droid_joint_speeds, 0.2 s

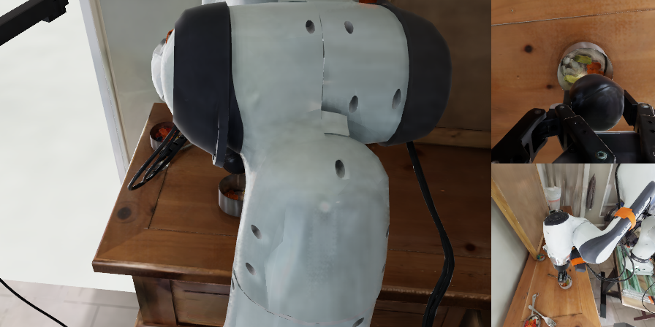R joints 7 14 27 -121 -11 134 26, 488 312 118, 3 1 -100, -27 96 0, 54. Camera -209 -83 850, 64 35 -68, 46 -89 -1

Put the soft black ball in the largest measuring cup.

[-0.01, -0.01, 0.01, -0.02, 0.00, 0.02, 0.01, 0.84]
